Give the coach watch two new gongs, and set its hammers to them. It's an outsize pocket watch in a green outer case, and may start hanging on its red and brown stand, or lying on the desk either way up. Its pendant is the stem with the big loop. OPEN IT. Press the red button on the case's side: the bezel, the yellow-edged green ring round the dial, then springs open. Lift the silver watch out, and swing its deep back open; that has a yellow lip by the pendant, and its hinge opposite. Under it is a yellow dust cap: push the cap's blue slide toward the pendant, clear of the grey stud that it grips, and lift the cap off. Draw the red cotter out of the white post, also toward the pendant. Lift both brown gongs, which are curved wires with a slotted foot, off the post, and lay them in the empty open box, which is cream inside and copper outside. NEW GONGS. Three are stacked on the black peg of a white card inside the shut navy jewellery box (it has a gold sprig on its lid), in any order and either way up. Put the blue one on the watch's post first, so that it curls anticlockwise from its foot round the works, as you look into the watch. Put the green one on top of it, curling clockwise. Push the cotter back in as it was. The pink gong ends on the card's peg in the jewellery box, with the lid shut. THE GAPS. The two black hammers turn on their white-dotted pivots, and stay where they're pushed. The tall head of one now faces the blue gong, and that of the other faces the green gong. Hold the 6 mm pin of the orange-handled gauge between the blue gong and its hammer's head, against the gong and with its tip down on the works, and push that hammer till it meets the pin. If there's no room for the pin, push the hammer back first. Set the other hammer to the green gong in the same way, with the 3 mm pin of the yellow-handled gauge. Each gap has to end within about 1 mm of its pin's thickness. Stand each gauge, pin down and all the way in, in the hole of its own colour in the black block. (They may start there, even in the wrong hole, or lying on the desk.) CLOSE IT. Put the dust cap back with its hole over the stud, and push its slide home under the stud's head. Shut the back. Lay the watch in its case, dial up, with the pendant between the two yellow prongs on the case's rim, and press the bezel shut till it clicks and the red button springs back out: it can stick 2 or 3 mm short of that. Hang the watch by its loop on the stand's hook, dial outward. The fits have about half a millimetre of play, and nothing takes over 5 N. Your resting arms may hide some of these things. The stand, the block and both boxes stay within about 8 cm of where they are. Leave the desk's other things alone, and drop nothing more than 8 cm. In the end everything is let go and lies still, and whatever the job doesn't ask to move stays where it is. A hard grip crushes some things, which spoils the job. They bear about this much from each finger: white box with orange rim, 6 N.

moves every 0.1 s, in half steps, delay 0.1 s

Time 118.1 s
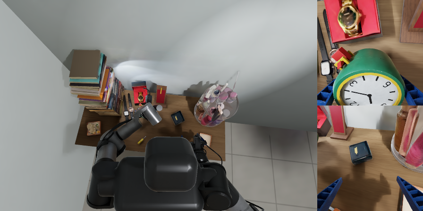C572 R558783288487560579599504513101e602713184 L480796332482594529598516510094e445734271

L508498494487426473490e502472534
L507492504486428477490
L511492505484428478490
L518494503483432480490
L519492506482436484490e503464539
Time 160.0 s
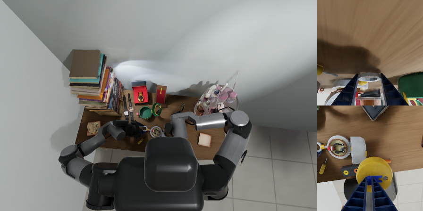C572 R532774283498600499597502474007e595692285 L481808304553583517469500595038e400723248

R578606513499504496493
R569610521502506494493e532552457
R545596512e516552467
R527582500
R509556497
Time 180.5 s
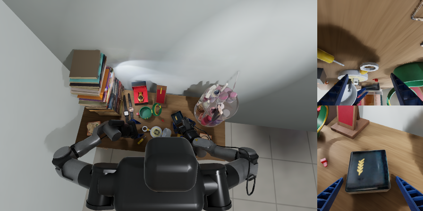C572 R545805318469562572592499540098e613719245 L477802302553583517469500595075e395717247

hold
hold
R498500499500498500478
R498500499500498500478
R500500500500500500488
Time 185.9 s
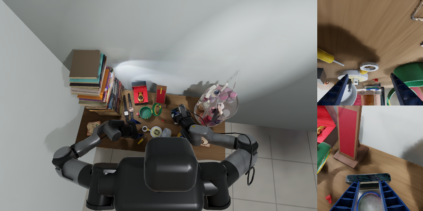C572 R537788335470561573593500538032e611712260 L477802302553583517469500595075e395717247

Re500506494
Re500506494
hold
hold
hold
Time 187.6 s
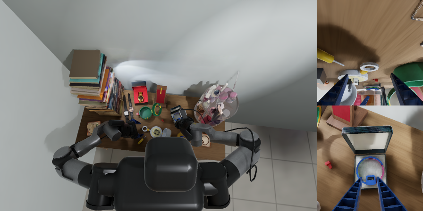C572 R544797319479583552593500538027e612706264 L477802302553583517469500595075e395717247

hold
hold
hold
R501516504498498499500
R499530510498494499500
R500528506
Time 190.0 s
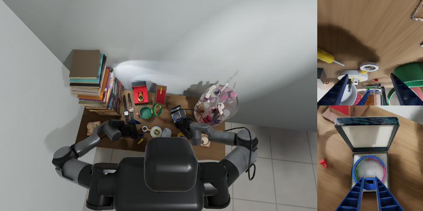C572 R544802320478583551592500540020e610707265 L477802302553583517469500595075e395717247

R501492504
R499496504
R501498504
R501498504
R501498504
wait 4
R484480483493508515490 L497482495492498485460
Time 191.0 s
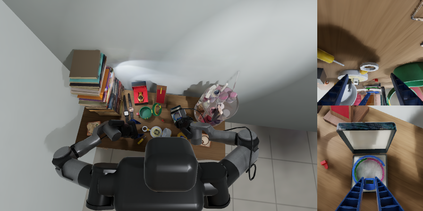C572 R544801321478583551592500540020e611706264 L477802302553583517469500595075e395717246

R471458466487516528490 L495464490485496468460
R447438448476526545490 L481458492478492462466
R461460463482518532490 L487462496481492467485
R455452461483520535490 L485444493474490454494
R427442446467534553490 L484422483464494434500
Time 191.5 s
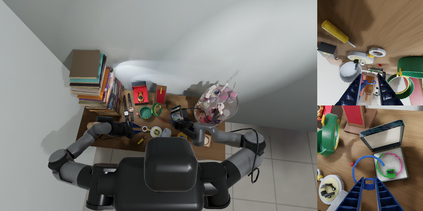C572 R533789311461581544592534519020e615703261 L476789298579561505472529592027e394717243

R405436442460538561490 L477416485459494429500
R396446451459540561490 L481422488461496436500
R388456455455540559490 L484428491463498443500
R378460463453538559490 L489446496475500459500
R371462469451536556490e449600470 L494466498483502474500
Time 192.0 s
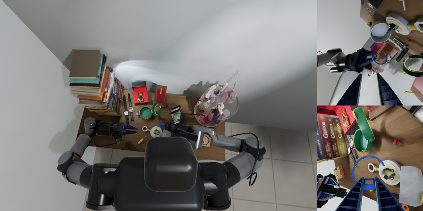C572 R505775300433566534557575466020e612712256 L471770294599511494497567574027e400725243

R377470477453532551490e436602470 L498484499491502487500
R385474486454530547490 L501496502
R415482491467520532490
R441488495479512521490
R473496498489506509490
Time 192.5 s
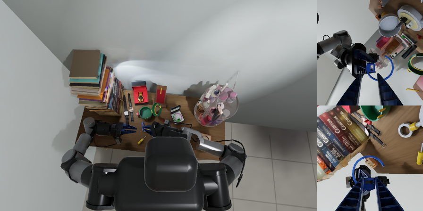C572 R480768296420551530520571433020e600730251 L470768294600505493501570572027e402727245

R492500498
hold
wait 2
L515494505497498503500
L531488509491496508500
L532490506494498506500
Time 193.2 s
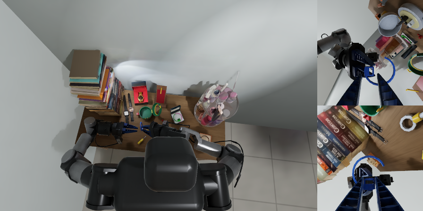C572 R479768296419551530518570431020e598732251 L474767295600507494499572570027e402726245

L529496501
L521500500
L515500500
L506502500
hold
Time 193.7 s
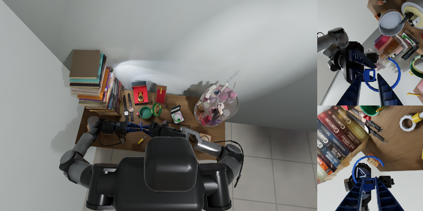C572 R479768296419551530518570431020e598732250 L479766296599508494498572569027e401726244

hold
hold
L501500498500500500483
L501500498498500499483
L500500500498500499490
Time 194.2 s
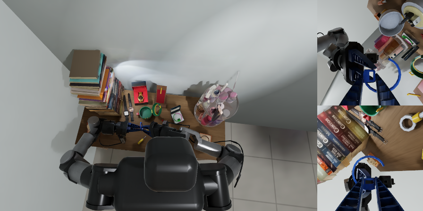C572 R479768296419551530518570431020e598732250 L479766296599508494498572569020e401726244

L500500500500500500490
L501500498500500500490
hold
R500500500502500501514
R500500500502500501506
R526498504
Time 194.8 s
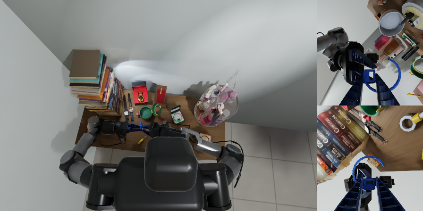C572 R479768296419550530518571432029e600730250 L479766296599508494498572569020e401726244

R551494505
R584508513521490479500 L504506501515500507490
R600522516539480462500 L506512502529502513490
R609532519544474451500 L510518503550506522490
R609536519545470447500 L513524504564508530490
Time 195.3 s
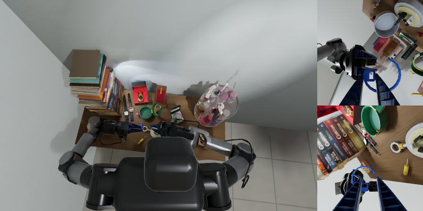C572 R500772299428561533542577452026e610718252 L480769296598519495494555583020e400724242

R608536523546466445500 L513524504570512532490
R608538524544464444500 L514526502569518534490
R602538529540464445500 L514526502567522535490
R598540530538464445500 L516524503567526535490
R593536539535462442500 L516526501565530534490
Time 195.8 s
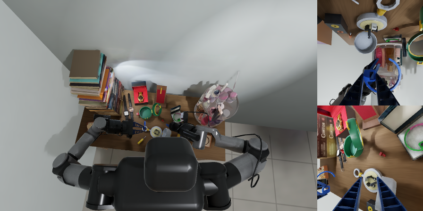C572 R527782306451577541585553502026e617704256 L484777296586551501503494600020e396720241

R588534541531462440500 L518524503562534536490
R564516551529468446500e489500522 L516524503560538537490
R547508550525474451500e482510524 L518522503557540538490
R521494542518482468500 L518522503553544539490
R508488534511488476500 L520520504551548539490
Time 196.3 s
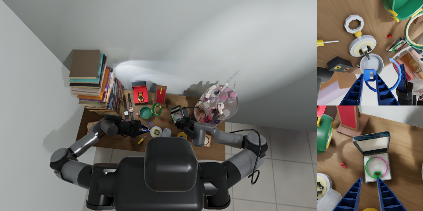C572 R543787317477583550594506533026e615702261 L488784296565576508546453575020e396717248

R500490519506494487500 L520520504548550540490
R496496507 L522520503544552541490
L522520505539556543490
L522522505537558545490
L524520505533558543490
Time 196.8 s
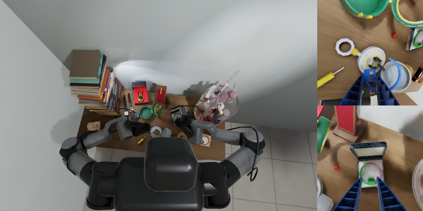C572 R543786320480583552593500536026e613702264 L491791297536592516589461523020e406719262

L522522503528560544490
L519520506523554542490
L517518505517548539490
L513512504513536527490
L510508503509524519490
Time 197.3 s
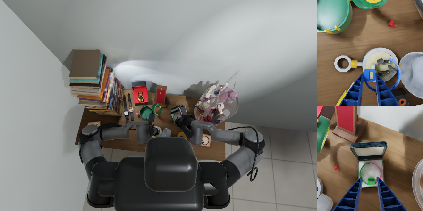C572 R543786320480583552593500536026e613702264 L495797297511597523597495475020e422721275

L503504505503510509490e521492519
L505500504e507490511
L498498506
hold
hold
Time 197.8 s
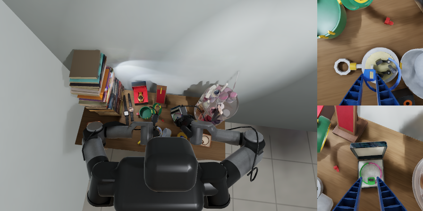C572 R543786320480583552593500536026e613702264 L495797297508597524596499470020e426721278

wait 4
L504516501502498501490
L506532502504496499490
L506524495
L500510494
hold
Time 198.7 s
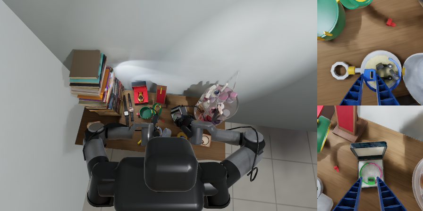C572 R543786320480583552593500536026e613702264 L496801298508596526596499472020e426722277

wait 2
L501504498
L501506498
L501508498
L501508498
L501510498
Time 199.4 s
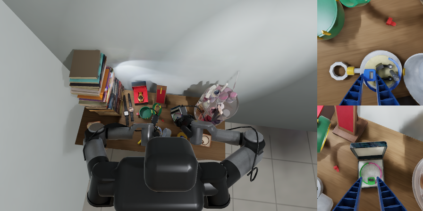C572 R543786320480583552593500536026e613702264 L496802298508596526596499472020e426723277

L500510500
L499510502
L499508502
L500508500
L500508500
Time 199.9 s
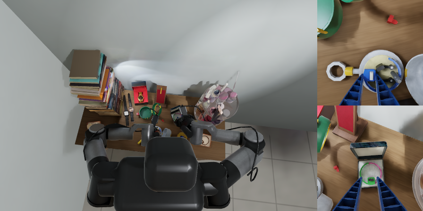C572 R543786320480583552593500536026e613702264 L496804298508596526596499472020e427724276

L500508500
L500504500
hold
hold
hold
R502530499 L500500500500500500514
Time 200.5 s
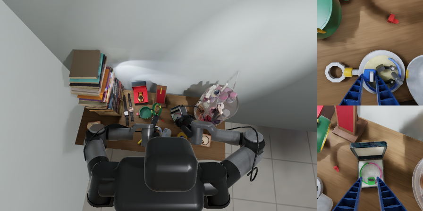C572 R543786320480583552593500536026e613703264 L496805298508596526596499472020e427724276

R504558499 L500500500500500500507
R506566494 L500484500
R504558495 L500468500
R503532497 L501464504
R502512494 L501468504
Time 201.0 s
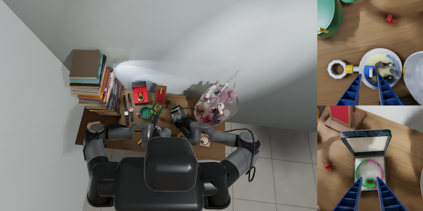C572 R544798320480583552593499536026e611708263 L496801297508596525596499472027e426723277

L499480504
L499492504
L499498502
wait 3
R499520502501496502500
R499540504501494502500
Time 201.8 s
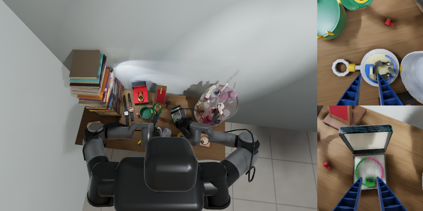C572 R543799321479582552593500537026e611709262 L496799298508596526596499472027e426722277

R504540499
R502526499
R500512500
R501506498
hold
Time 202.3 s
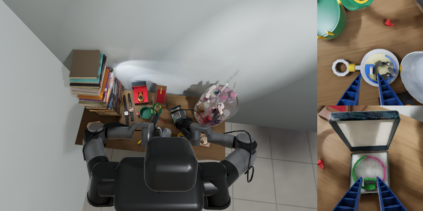C572 R544805321478583552592500538026e610712262 L496799298508596526596499472027e426722277

hold
R500500500500500500483
R500500500500500500483
R500502500500500500489
R500502500500500500489
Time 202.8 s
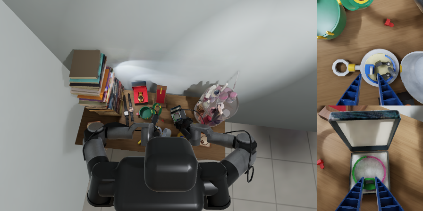C572 R544805321478583552592500538020e610712262 L496798298508596526596499472027e426722277

R500500500498500499490
hold
hold
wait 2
R501494498
R501486498
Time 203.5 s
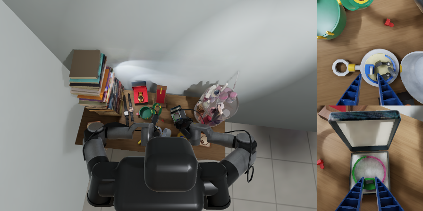C572 R544805320478583551592501538020e610711262 L496798298508596526596499472027e426722277

R500476500
R501470504
R500478506
R500488506
R499496504
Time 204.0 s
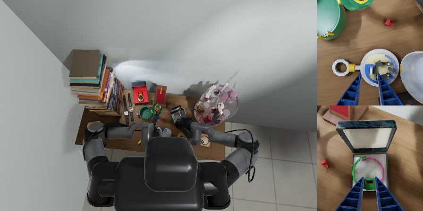C572 R544801320478583551592501538020e611709262 L496798298508596526596499472027e426722277

R499496504
R501496504
R499496504
R499496504
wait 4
R504486480507492511490
R508470459514486521490
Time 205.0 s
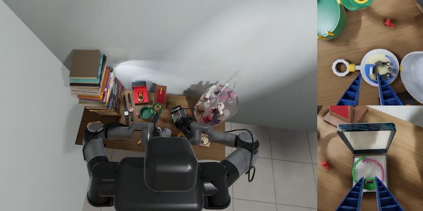C572 R543798320474580553591503541020e614707258 L496798298508596526596499472027e426722277

R531462418514484523490
R539454393513480525490
R553472376505484512490
R561490368498490499490
R559514369493496489490
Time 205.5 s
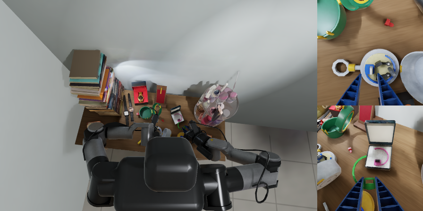C572 R552788296454569556583510555020e626696236 L496798298508596526596499472027e426722277

R563540371487498481490
R557558383484500478490
R555570395485502474490
R535572427486502483490
R518568455490502491490
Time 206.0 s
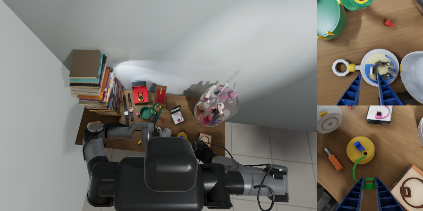C572 R566802270468582548584501555020e627692225 L496798298508596526596499472027e426722277

R508550481e490540478
R500534492e491530481
R501518496
R501506496
hold
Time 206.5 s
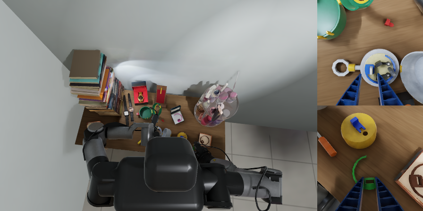C572 R567809268470583547584500554020e626698222 L496798298508596526596499472027e426722277

hold
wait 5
R500500500500500500514
R500500500500500500506
R500478500
R500456500
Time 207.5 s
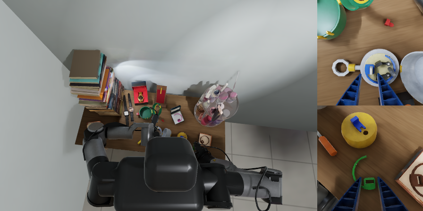C572 R566808268469583547584500555026e626696224 L496798298508596526596499472027e426722277

R500460506488492498500
R501476511476486497500
R501482525460482488500
R499488525446482479500
R496494513446492465500e473514623
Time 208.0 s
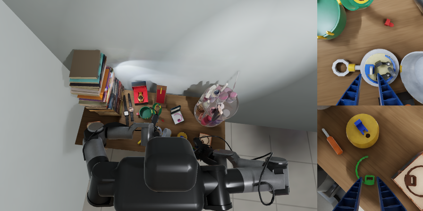C572 R568803269472593525580508560026e626690237 L496798298508596526596499472027e426722277

R494496500444502451500e457550627
R483494488457504457500e453560605
R478492491478502468500e459556573
R488498498496500486500
R494500498
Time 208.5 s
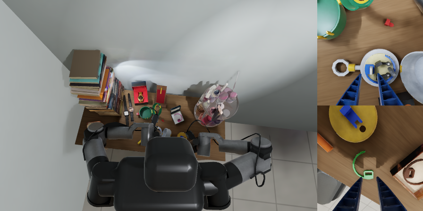C572 R567804268500600500584500554026e620698255 L496798298508596526596499472027e426722277

hold
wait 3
R501522498
R501542496
R504538495
R502524494
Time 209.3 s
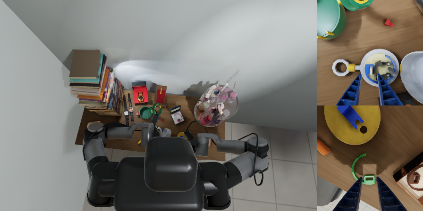C572 R567809268500600501584499555026e618702256 L496798298508596526596499472027e426722277

R501510498
R501504498
hold
hold
R501502498499498502483
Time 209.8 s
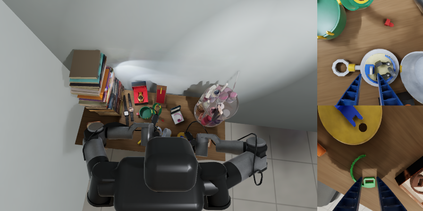C572 R567810268501600501584499555026e618703255 L496798298508596526596499472027e426722277

R501502498499498502483
R503502497498500499489
R503502497498500499489
R502502499500500500489
hold
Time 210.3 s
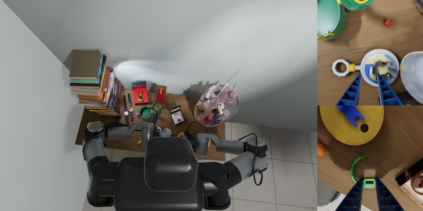C572 R567810268500600500583500555021e618702256 L496798298508596526596499472027e421719275

hold
R500476500498502499490 L471488506497504482500
R497452503499506498490 L444476512493508467500
R468426530499524496490 L408482514492508458500
R468452528499520498490 L435488507495506467500
R454446542503522497490 L424494504493506467500
R475462522499520496490 L450490506497508468500
